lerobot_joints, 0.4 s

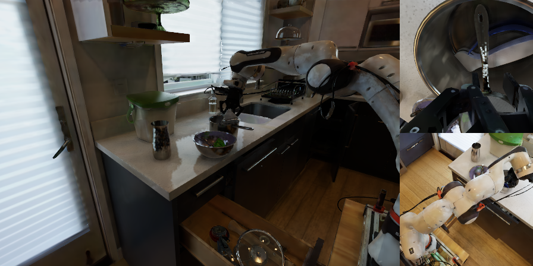R joints -28 49 12 -52 14 93 -155, 720 -176 105, 1 41 -91, -73 -62 -28, 36. Camera 158 654 417, 63 -69 -36, -74 -67 0
{"j1.pos": -27.9, "j2.pos": 49.0, "j3.pos": 12.1, "j4.pos": -51.7, "j5.pos": 14.5, "j6.pos": 92.9, "j7.pos": -154.5, "grip.pos": 40}

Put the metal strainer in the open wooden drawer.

{"j1.pos": -29.1, "j2.pos": 53.6, "j3.pos": 17.2, "j4.pos": -49.0, "j5.pos": 10.6, "j6.pos": 92.2, "j7.pos": -154.8, "grip.pos": 41}
